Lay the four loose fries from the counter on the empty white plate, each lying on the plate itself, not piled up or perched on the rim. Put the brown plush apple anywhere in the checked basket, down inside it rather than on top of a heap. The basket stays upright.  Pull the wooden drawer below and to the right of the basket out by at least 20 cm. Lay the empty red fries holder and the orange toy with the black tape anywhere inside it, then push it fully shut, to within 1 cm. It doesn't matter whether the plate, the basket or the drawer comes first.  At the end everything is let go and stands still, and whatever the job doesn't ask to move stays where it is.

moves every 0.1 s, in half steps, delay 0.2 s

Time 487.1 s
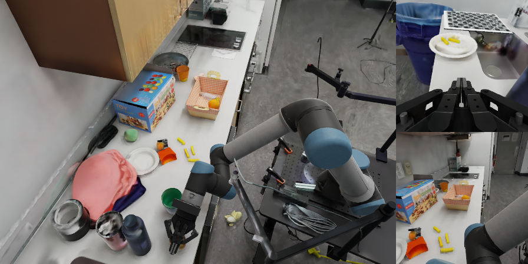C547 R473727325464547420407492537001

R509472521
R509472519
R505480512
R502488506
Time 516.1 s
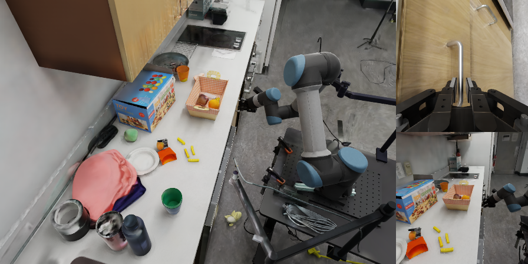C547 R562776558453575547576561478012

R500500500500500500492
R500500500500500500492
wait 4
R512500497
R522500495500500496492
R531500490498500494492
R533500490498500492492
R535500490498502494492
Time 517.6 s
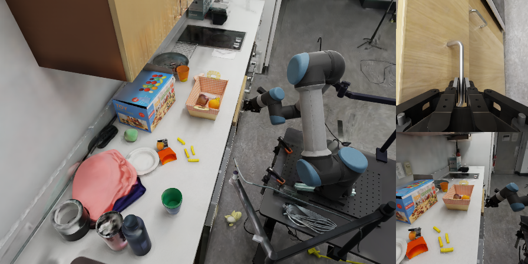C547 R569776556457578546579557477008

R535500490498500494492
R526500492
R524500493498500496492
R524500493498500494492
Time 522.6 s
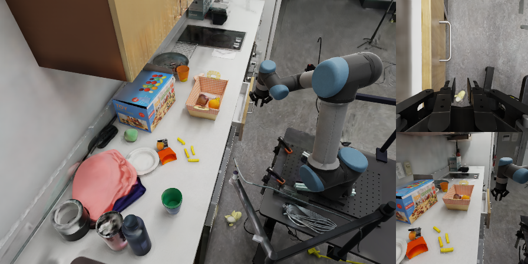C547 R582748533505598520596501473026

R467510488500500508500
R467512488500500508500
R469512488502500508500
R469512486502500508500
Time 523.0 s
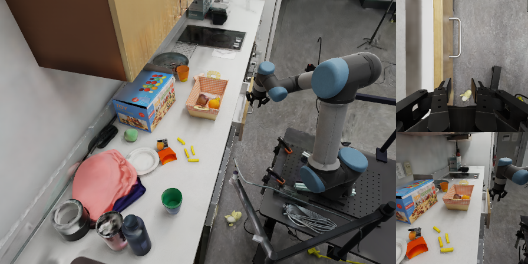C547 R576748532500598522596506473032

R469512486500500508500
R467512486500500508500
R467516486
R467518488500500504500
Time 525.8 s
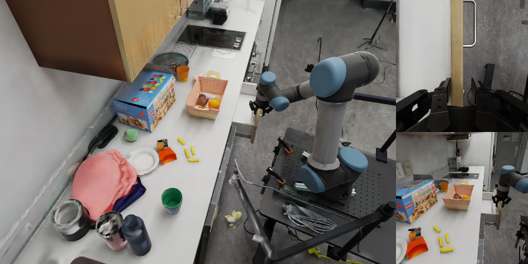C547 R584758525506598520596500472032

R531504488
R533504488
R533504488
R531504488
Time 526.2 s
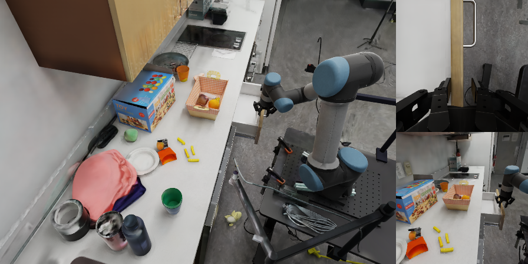C547 R589758523506598520596500472032

R521504491
R518502493
R518502493
R521502491
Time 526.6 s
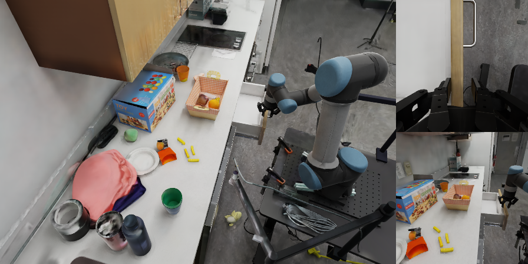C547 R594759522506598520596500472032

R519504491
R518504493
R512504495
R510502495
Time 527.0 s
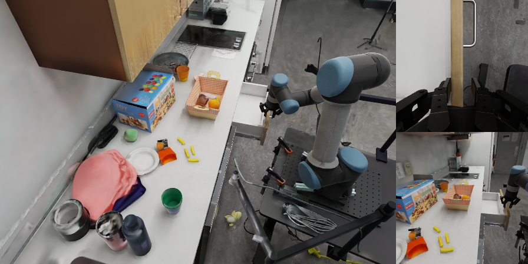C547 R597758521506598520596500472032

R508502496
R508490496500500500540
R504480496500500500540
R502470496500500500540
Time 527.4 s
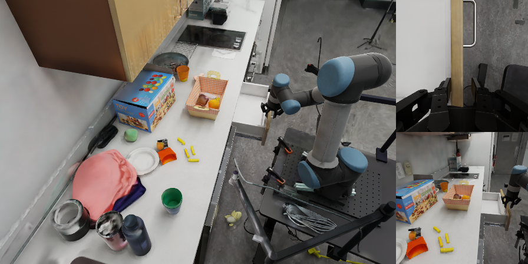C547 R598758520506598520596500472033

R502470498500500500538
R500480500500500500525
R500492500500500500513
hold
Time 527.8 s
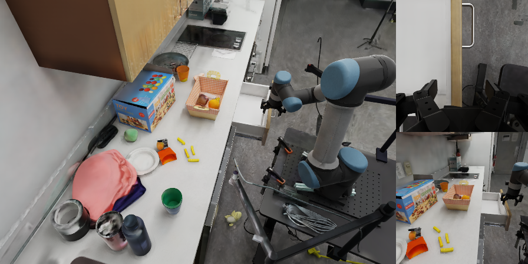C547 R599753520506598520596500472078

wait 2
R484496495500498500500
R441482482500490502500
R381460461502482504500
R330440434502474506500
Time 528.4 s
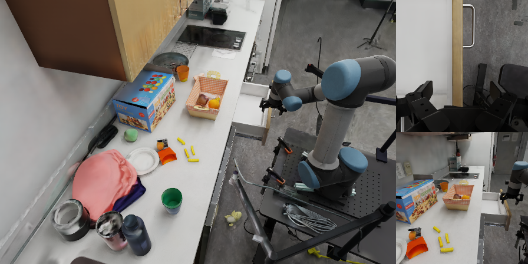C547 R597752520506598520596500473085

R302426406502470508500
R300422382502466508500
R322424373502468508500
R360436382500474506500
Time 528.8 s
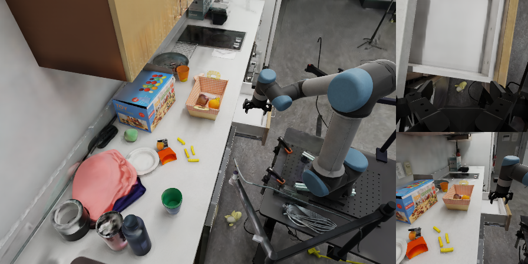C547 R572744510500598522599503486085

R411456417500484504500
R459480458500494502500
R489494489
hold
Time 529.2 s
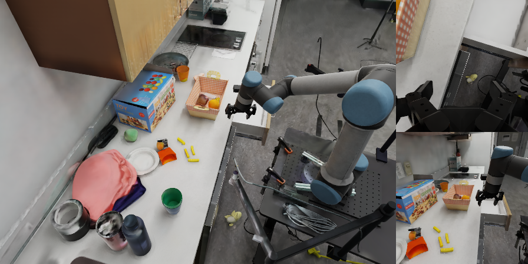C547 R545732489493597522600507503085

hold
hold
R480498497500496502500
R427492487498488504500
R352484467498478506500
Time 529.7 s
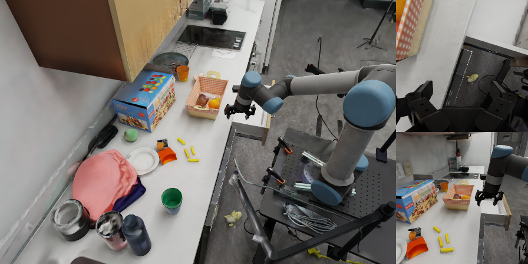C547 R544731488492597522600507504085

R284482435498468506500
R239488396499462508500
R224498355497458508500
R321506393496472506500
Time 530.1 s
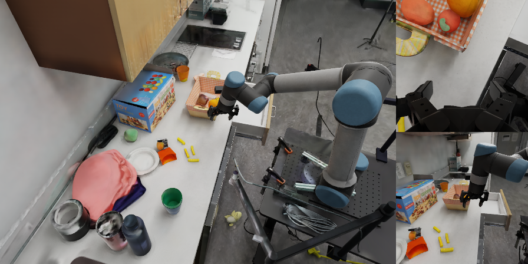C547 R516728481485597520598511518085

R340512376496474504500
R349516361496474506500
R323518327496468506500
R392520378496480504500
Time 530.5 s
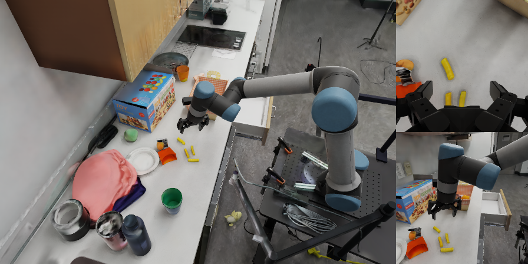C547 R480728459478596515592516536085

R452512441498490500500
R489508485
R498506498
R498506498
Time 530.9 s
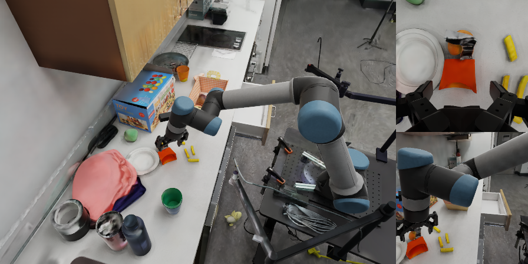C547 R462730439474596510586519547085

R498506498
R500504498
hold
hold
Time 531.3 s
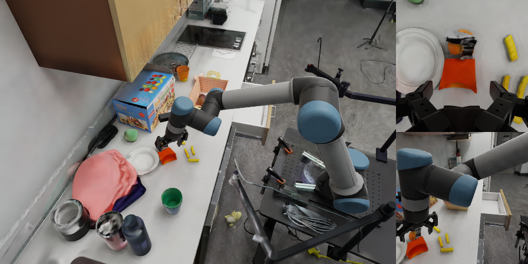C547 R461730439474596510586518547085

hold
R494508500500502492500
R486514503501502482500
R480518505501502476500
R480518505501502476500
R484522505501502478500
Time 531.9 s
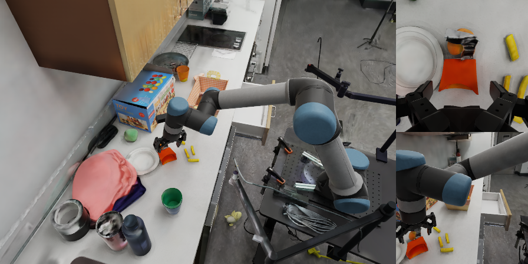C547 R460732439481598510588512546085

R486522505501502482500
R492526504501500490500
R494526504
R498526504
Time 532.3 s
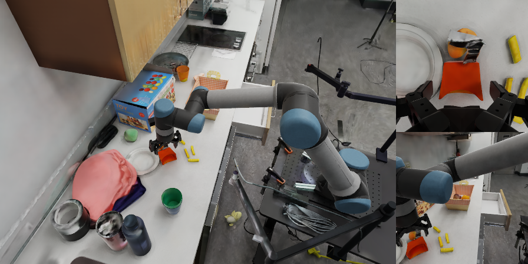C547 R457735440493599510589502546085

R498526504
R500518504
R502514504
R502510504
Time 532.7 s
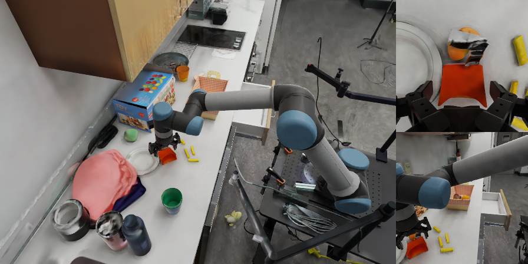C547 R456740440494599511589500546085

R502508504
R500506504
R502504504
R502504504
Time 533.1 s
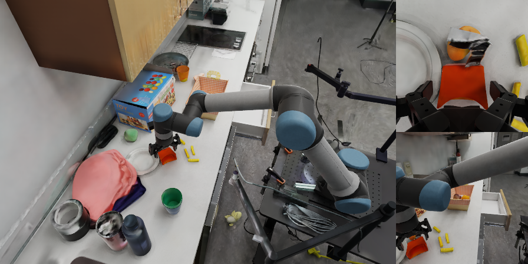C547 R456741440494599510589500546085

R502502504500500500460
R500498504500500500460
R500500502500500500460
R500500502500500500460
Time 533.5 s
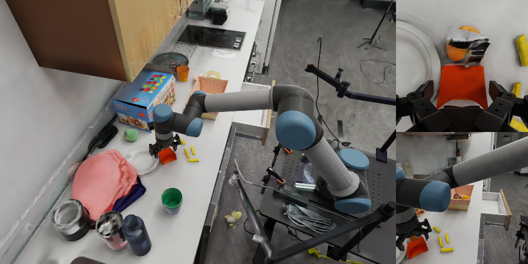C547 R457742440494599510589500546075

R500500502500500500460
R500500500500500500460
hold
hold
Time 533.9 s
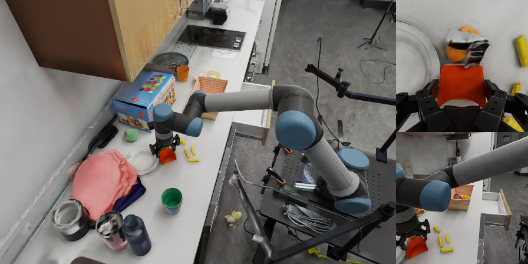C547 R457742440494599511589500546067

R502488498
R502476498
R502466496
R500462496
R500460496
R500458496
R500468496
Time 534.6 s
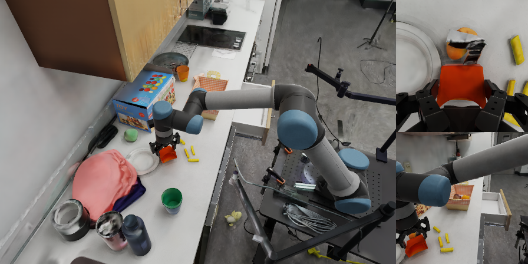C547 R457738440495599510589500546067

R498480496
R498488496
R498490496
R498490498
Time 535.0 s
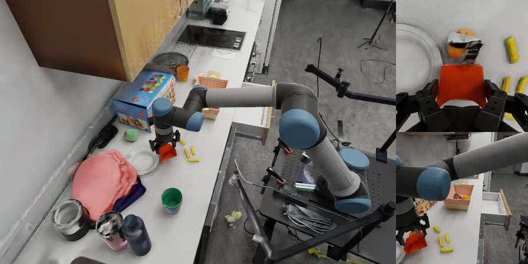C547 R457734440495599510589500546067

R498490498
R498492498
R500496498
hold
hold
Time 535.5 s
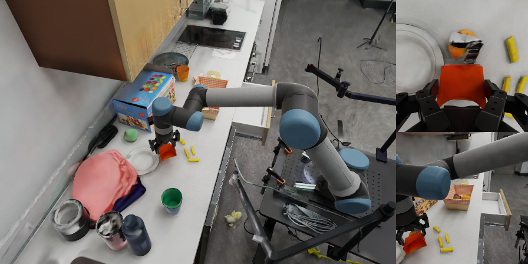C547 R457733440495599510589500546067

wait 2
R500490500
R500482500
R500474500
R500474500
R500474500
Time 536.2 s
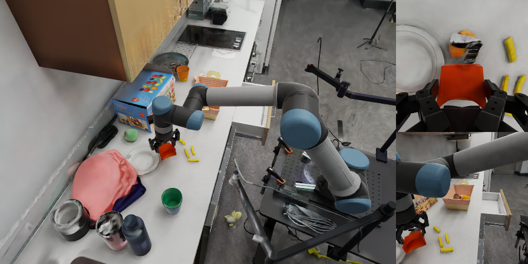C547 R457731440494599510589500546067

R500474500
R498474500
R498474500
R500484500
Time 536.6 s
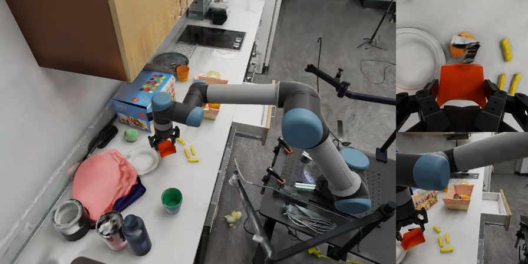C547 R457727440494599510589500546067

R500492500
hold
hold
hold
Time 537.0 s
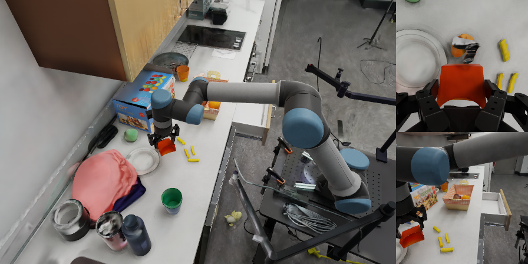C547 R457724440494599511589500546067

hold
R513494515500506500490
R548474559500518500490
R602446618502536500490
R661426666502554502490
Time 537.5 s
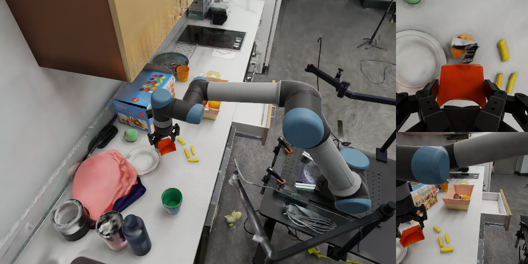C547 R458723441494599511590500544067

R714416687502570504490
R654444625500550504490
R679448613502554502490
R719454607502562502490
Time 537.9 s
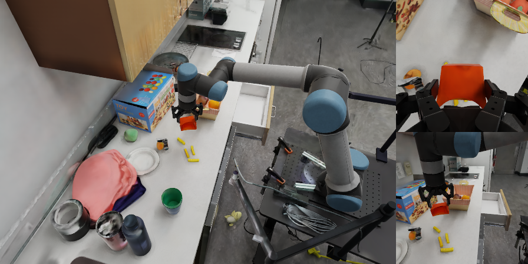C547 R482712465497599513598501517067

R696460592502556502490
R694472564502556504490
R709484545502560504490
R773490541502578504490
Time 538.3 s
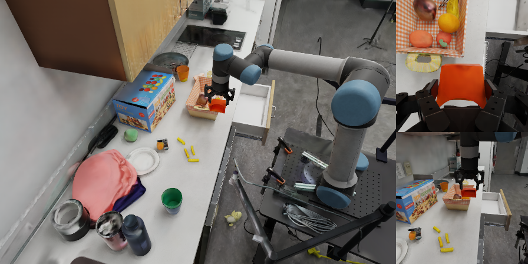C547 R520703485501599515598503479067

R725502514504566504490
R670512497504552502490
R604514494502532502490
R546508497500516500490
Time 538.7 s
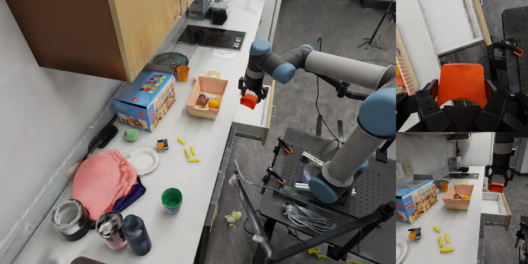C547 R561702490505599515581505441067

R512504499
hold
hold
hold
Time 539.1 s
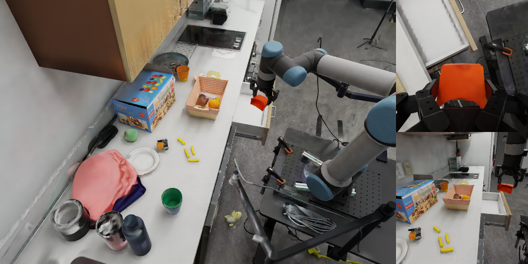C547 R571702490506599516574506433067

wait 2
R497510512500504500490
R491528547500514502490
R486556593502530502490
R487588639502546502490
R490620669504558502490
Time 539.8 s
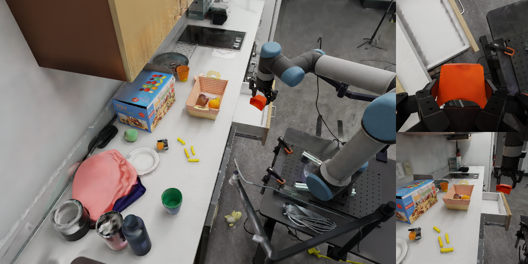C547 R570706494507599515571506429067

R503648684504566502490
R516670685506568502490
R531684674506568502490
R540686654506564502490
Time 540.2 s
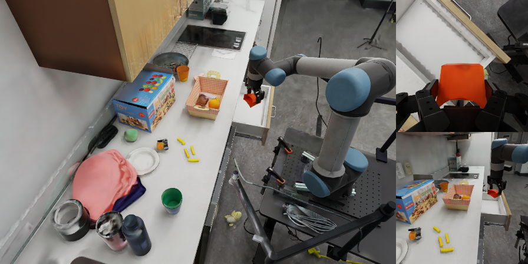C547 R569728524511598514541509409067

R546670623506556502490
R542638590504544502490
R529590554504528500490
R514540525502512500490
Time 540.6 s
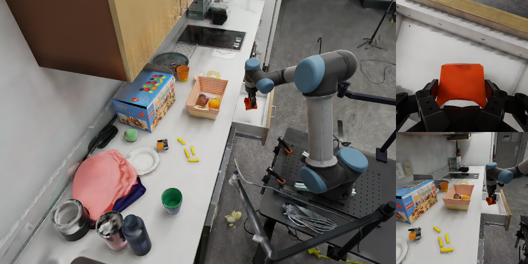C547 R576760550515598513504512401067

R502510508
hold
hold
hold
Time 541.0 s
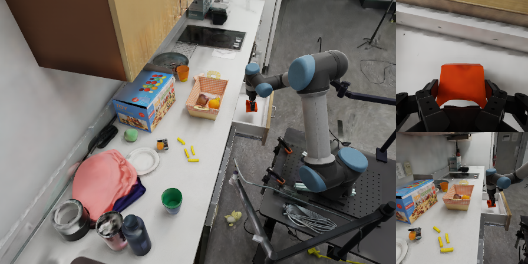C547 R579768554516598513496514401067

R500510502
R500520502
R500530500
R500530500
R500532498
R500532498
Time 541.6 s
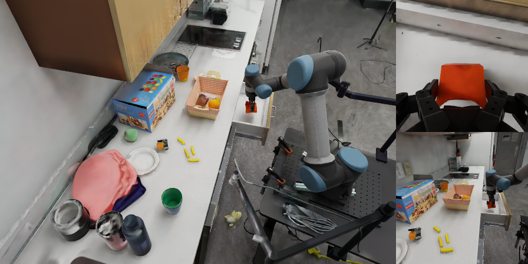C547 R579771555516598513496514401067

R500530498
R502528498
R502518496
R502514496
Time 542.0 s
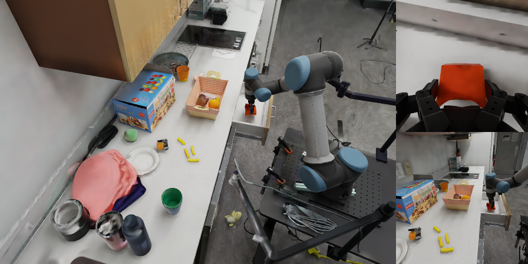C547 R579776555516598513496514401067

R500512496
R500510498
R500508496
R500504496498500500514
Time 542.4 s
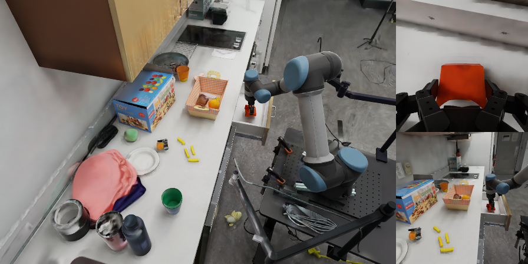C547 R579778555516598513496514401067

R500504498498500500514
R500502498498500500514
R500502498500500500508
hold
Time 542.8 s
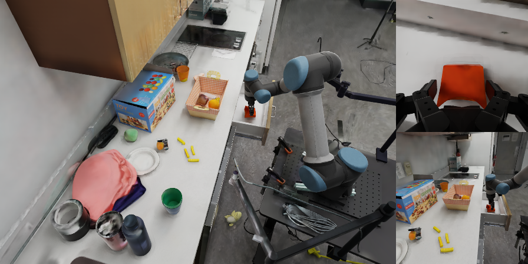C547 R579779555516598513495513401077

hold
hold
hold
hold
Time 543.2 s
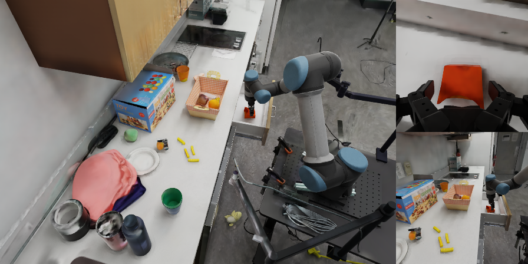C547 R579779555516598513495513401081

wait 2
R500488500
R500476500
R500466500
R498464502
R498462502
R498462504
R498472504
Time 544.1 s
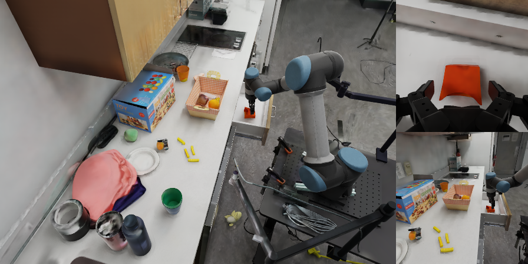C547 R579774554516598512495513401081

R498484504
R498492504
R498492504
R500492502
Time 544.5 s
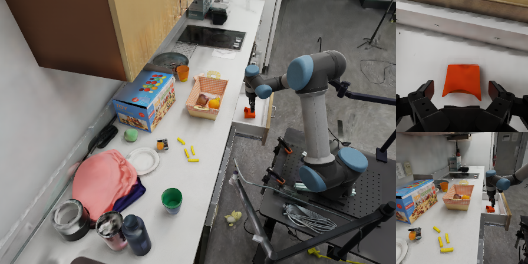C547 R579771554516598512495513401081

R500494502
R500496502
hold
hold
hold
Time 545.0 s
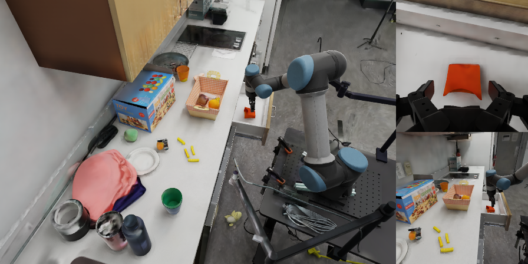C547 R579770554516598512495513401081

R490482493
R460432468500498502500
R424366431498496506500
R399312388499492508500
R397282352497492510500
R409278325497492508500
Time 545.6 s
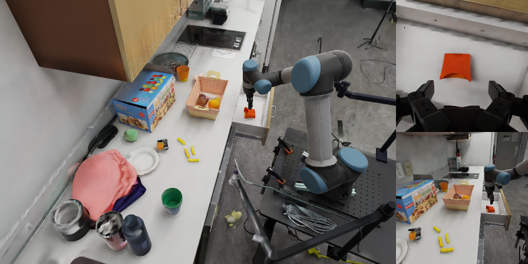C547 R570756547514598512497513401081

R433296322497492508500
R456338340498494506500
R479396391498496504500
R491454448
